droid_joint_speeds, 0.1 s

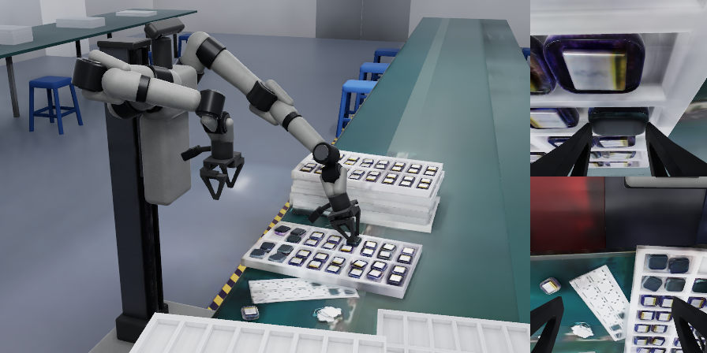R joints -26 107 -15 -139 -22 -60 -59, 296 -263 239, 0 -1 -100, 0 100 -1, 89. L joints -56 -9 -64 -29 -88 -35 -29, 589 0 38, 41 -2 -91, 6 100 0, 43. Camera 930 -1647 828, -33 88 -34, 94 35 0

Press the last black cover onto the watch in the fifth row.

[0.00, 0.00, 0.00, 0.00, 0.00, 0.00, 0.00, 0.01, -0.01, 0.02, -0.03, -0.02, 0.03, 0.02, 0.00, 0.55]
